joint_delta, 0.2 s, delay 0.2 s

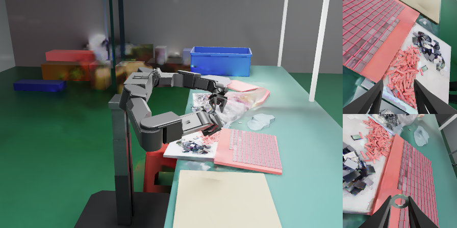R joints -73 68 73 -107 -39 43 6, 522 -196 169, 34 78 -52, 84 0 55, 25. L joints 71 -53 -75 91 102 -34 -54, 554 150 150, 2 -79 -61, -90 -29 34, 46. Torso joints 120. Base. Camera 420 -1745 811, -7 94 -34, 100 8 0

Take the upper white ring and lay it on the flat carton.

R480513513527478535570496 L500504515463435465454501
